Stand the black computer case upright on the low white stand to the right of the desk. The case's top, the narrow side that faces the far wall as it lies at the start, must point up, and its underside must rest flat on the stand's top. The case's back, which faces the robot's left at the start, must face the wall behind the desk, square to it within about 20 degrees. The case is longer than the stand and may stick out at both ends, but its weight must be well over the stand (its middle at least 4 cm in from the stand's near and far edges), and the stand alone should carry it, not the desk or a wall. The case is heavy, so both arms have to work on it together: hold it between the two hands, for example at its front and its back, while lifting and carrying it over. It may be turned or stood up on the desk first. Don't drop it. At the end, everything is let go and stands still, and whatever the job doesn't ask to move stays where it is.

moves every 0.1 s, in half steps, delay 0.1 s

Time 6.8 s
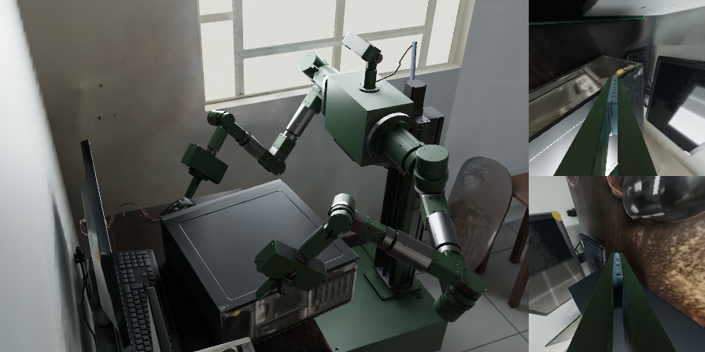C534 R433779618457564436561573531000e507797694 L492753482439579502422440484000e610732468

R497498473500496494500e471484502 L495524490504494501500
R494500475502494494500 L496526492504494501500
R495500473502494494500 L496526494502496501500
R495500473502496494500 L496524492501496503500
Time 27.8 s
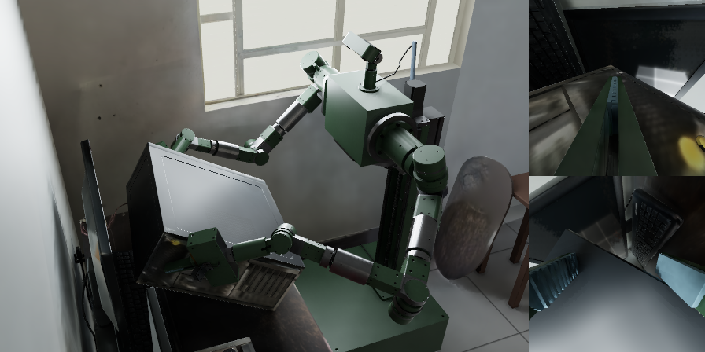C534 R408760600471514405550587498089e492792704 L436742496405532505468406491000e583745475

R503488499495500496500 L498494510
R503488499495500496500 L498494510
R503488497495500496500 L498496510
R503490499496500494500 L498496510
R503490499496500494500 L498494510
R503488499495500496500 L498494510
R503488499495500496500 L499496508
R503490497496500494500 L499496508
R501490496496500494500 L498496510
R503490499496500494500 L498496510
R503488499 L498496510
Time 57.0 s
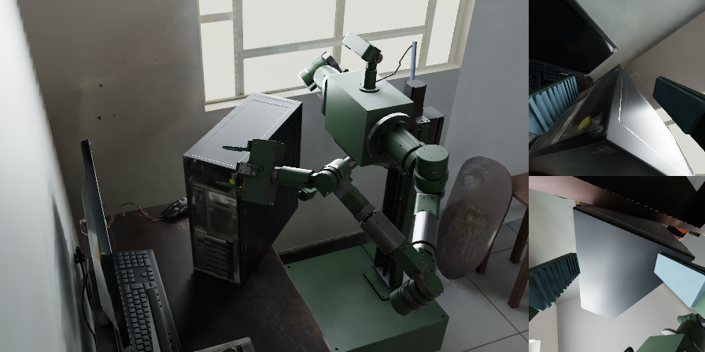C534 R510797655447466423572529437087e619789741 L469699544416518552519421559085e588734471

R500524489497496486500 L507498505494500504500
R500526489497496484500 L507496505494500504500
R500526489495496483500 L507496505494500504500
R501522492496496488500 L507496505494500504500
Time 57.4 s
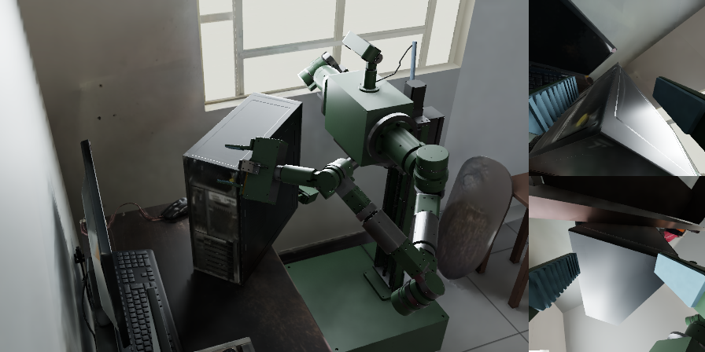C534 R510802653445469422576520439087e619790741 L471698545416517551521424561085e588734471

R495518490497496490500 L505496504496498505500
R490520486498496489500 L507496505496498505500
R488522485498496489500 L507498505495500502500
R488520485498496489500 L506498506495500502500
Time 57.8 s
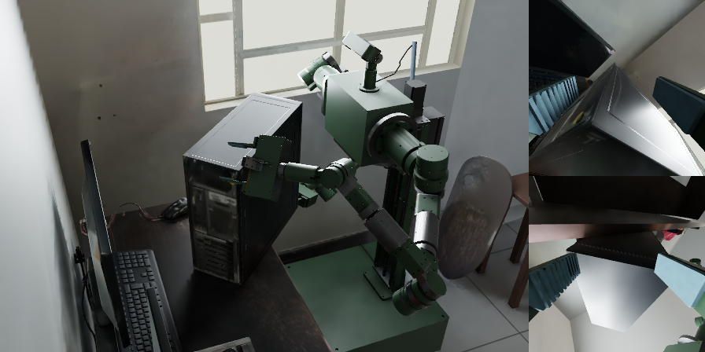C534 R509807650445472421580511440087e617792740 L472697546415516550524427564085e589734471

R490518486498498489500 L506496506496500505500
R492518487497498490500 L505498504497500503500
R495512492498498495500 L504498501
R490504492499498497500 L503498503497500501500
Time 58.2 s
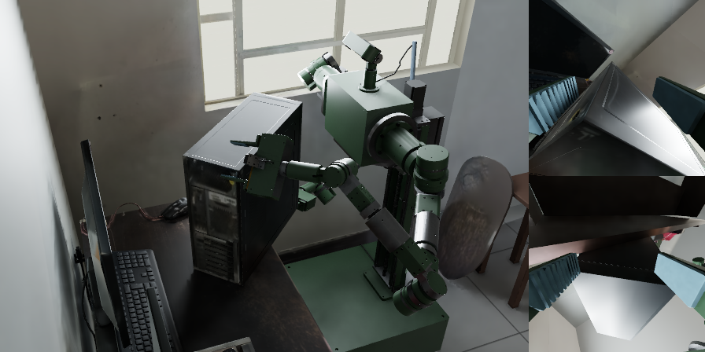C534 R507811648445475421581505442087e615794740 L473696547415516549525429566085e589734471

R486500491 L504498506
R484500490499500497500 L504498506497500501500
R486500491 L503500503
R488500491 L503500503499500502500
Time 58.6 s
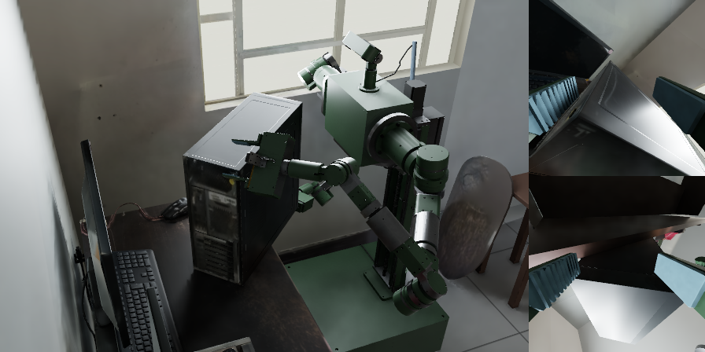C534 R504811646445475420582502442087e613796739 L474696548414516549526431567085e589734471

R490502492 L503500503
R490500492499500497500 L503500503497498501500
R492500493 L501498503
R493500495 L501498503
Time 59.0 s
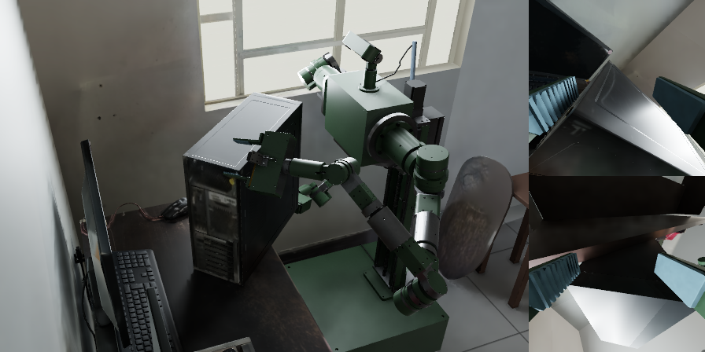C534 R502811644444475421582501442087e611797738 L475696549414515548526432568085e589734471

R493500495
R495500496 L502500501
R494500498 L502500501499500502500
R494498498 L501500503
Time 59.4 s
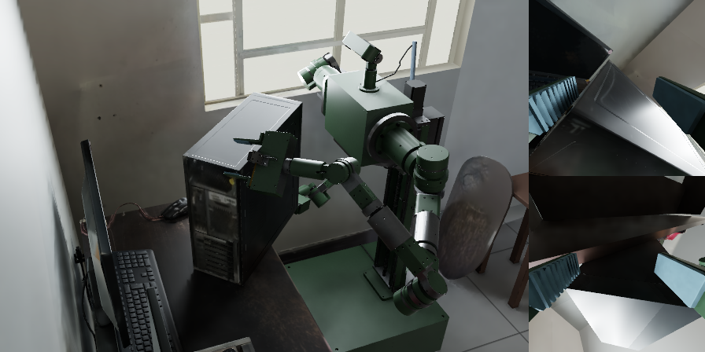C534 R501811644444475421582501442087e610798737 L475696549414515548526432568085e589733471

R495498496
R497498497 L501500503
R497498497
R497498497
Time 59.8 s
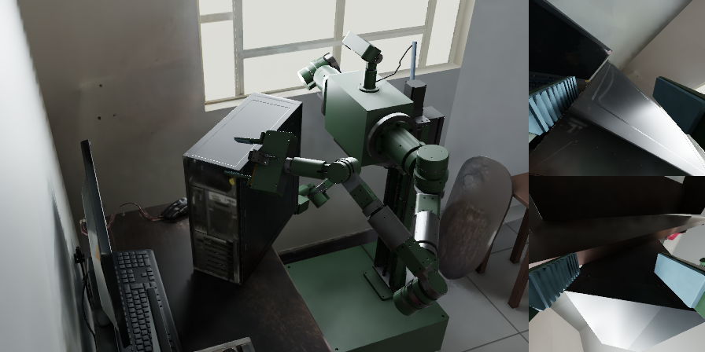C534 R500811643444476421582501442087e609798737 L475695550414515548527432569085e589733471

R496498499e493506508 L501500503
R496498499e493506508
R496500499
R495500496 L501500503
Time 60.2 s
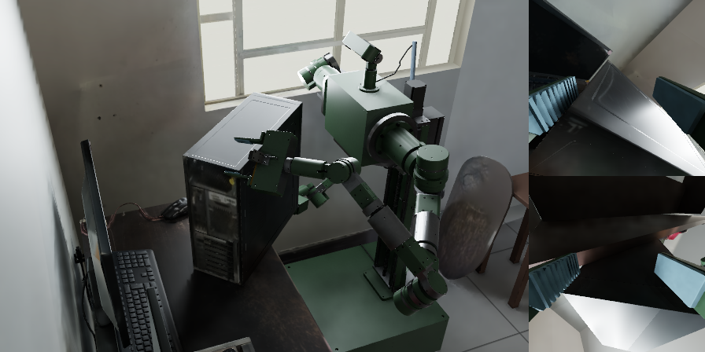C534 R500811642444476421582500443087e608799738 L475695550413515548526433569085e589733471

R495498496
R496498499 L501500503
R496498499
L501500503
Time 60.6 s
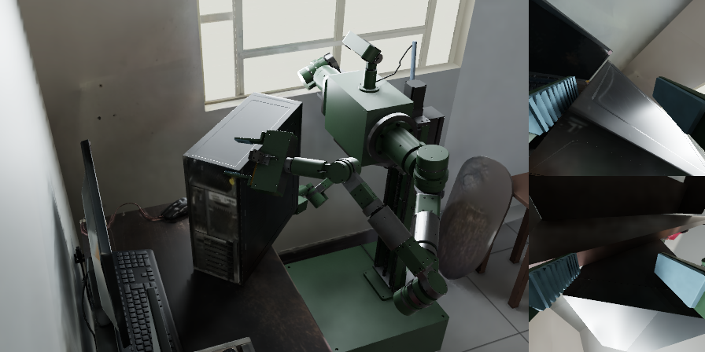C534 R499811642444476421582501442087e608799738 L475695550413515548526433569085e589733471

hold
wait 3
R497492497 L499500502
R495484496 L498500506
R497484497 L498500506
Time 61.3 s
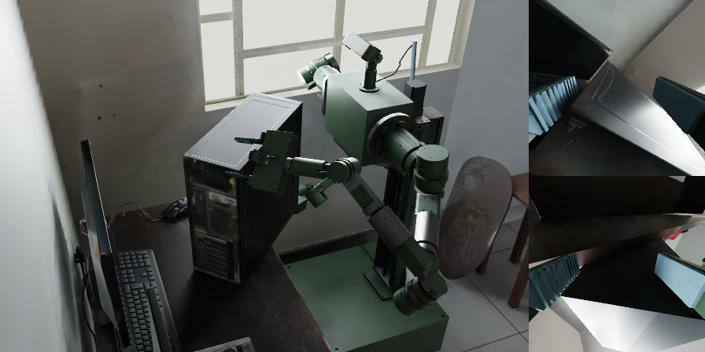C534 R498809641444476421582501442087e608800738 L475695550413515547526433569085e589733471

R496484499 L498500506
R498486499 L496500499
R500488500 L494500494
R500482500 L493500489503502499500
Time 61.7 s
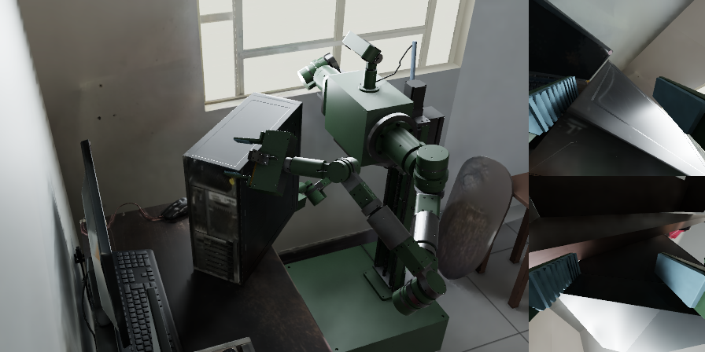C534 R497806641444476421582500442087e608800738 L475696550413515547526432569085e589733471

R500476500 L493498485504500499500
R502472501 L492498482505500498500
R502468501 L490500480
R502472501 L493498485503500499500
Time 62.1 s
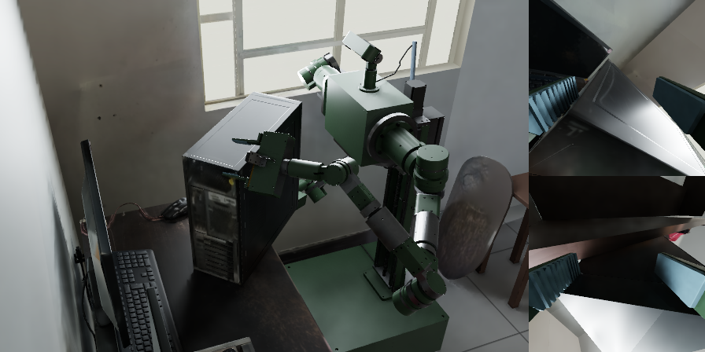C534 R497805641443479420581501442087e608799740 L474696549415515550526430566085e589734471

R502472501499498504500 L493500485504500499500
R502466501 L488500479505500498500
R503474499 L492500482
R503472497 L492500482503500499500
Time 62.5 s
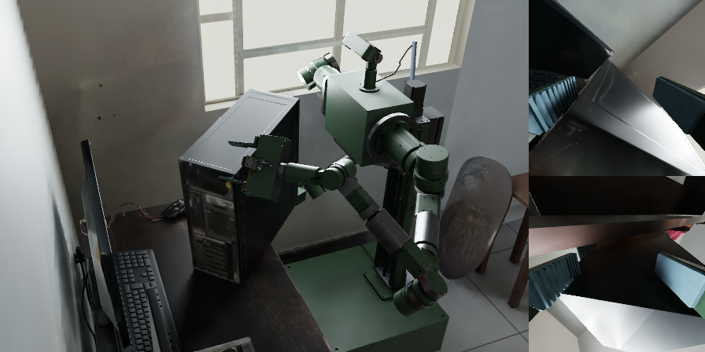C534 R497801642444479420582501442087e608799741 L472696545415515550525427564085e590734471

R501470498 L489500477505500498500
R501474498 L492500482
R501474496499500504500 L492502482503500499500
R501470496 L489502477505500498500
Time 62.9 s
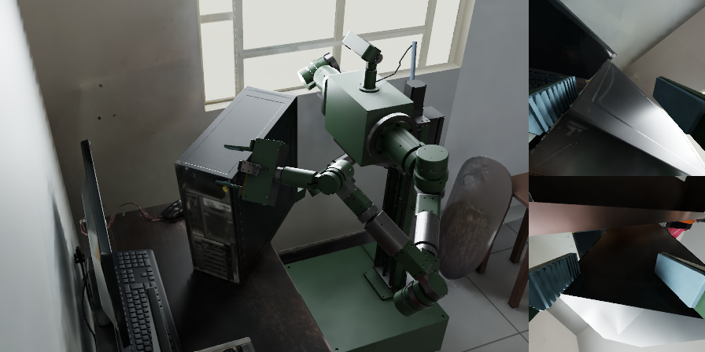C534 R497797641444479420581502442087e608799742 L470696541415515550523425562085e590735471

R501474496 L492502482
R501474496 L492502482504500499500
R501472496499498502500 L488502479507500498500
R501474496 L491502484
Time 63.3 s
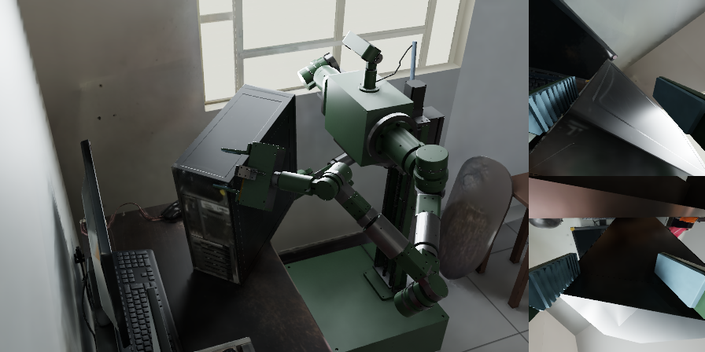C534 R496793641444479420581503442087e608799742 L468696537415514551522422558085e590736471

R501474496e501500492 L492502482503500499500
R502472494499498504500e502500490 L489504477505500498500
R502476494 L492504482
R501476496 L492502482503500499500
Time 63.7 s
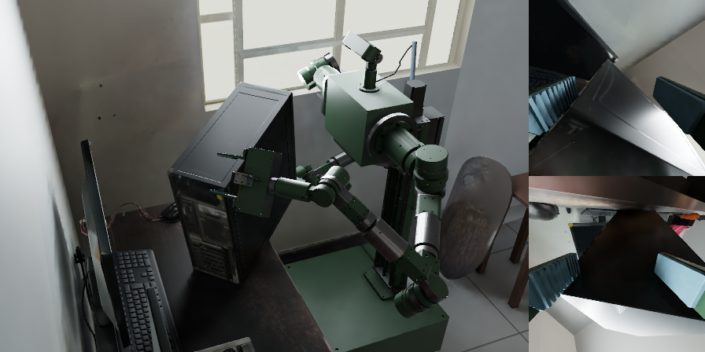C534 R496788640444478420582504442087e607800742 L466697532415513551520419555085e591736471

R500472494 L489504477505500498500
R502476494497498503500 L492504482
R502476494 L492504482503500497500
R500472494497498503500 L488504479505500498500
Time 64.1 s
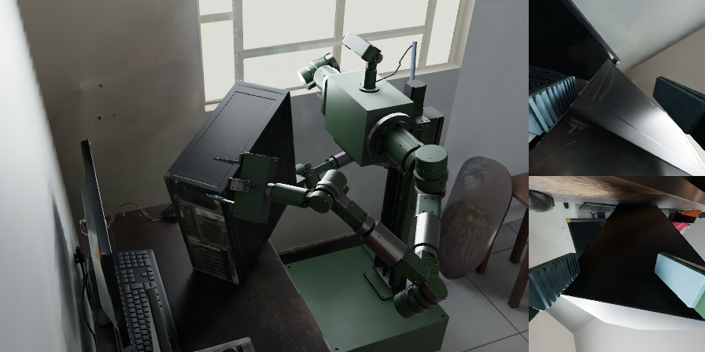C534 R495784639445477420582504443087e606801742 L464697528415513551519417552085e590737471

R500476494 L491504484
R500476494497500503500 L492504482503500499500
R500474494497500503500 L489506477505500498500
R500478494 L491504484
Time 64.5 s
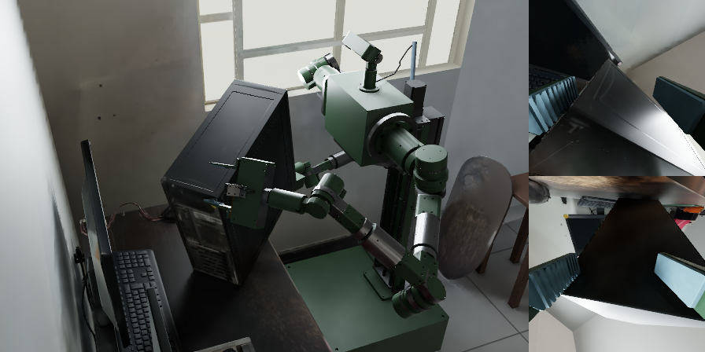C534 R495780638445475420582505443087e605802742 L462698524415513552517415549085e590738471

R500478494497498503500 L491506484503500499500
R498474493496498505500 L489506477505500498500
R499478496 L493504485
R500478494 L491506484503500499500
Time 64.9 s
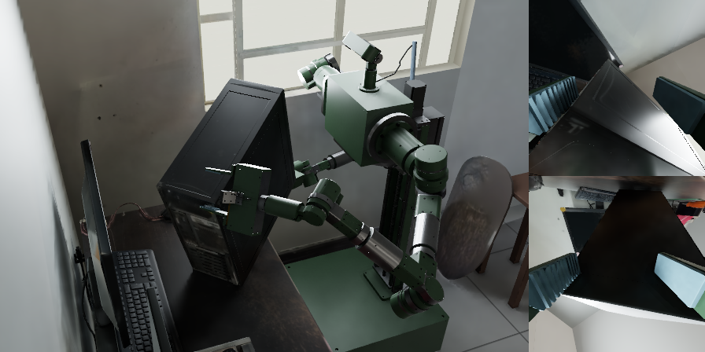C534 R494776637446473420582506443087e603803741 L460699520416512552516413546085e589739472

R499476491497498503500 L488508479505500498500
R499472491495498507500 L488508479508500496500
R498474493496498505500e496502482 L490506480
R498478493494498504500 L492506482503500499500
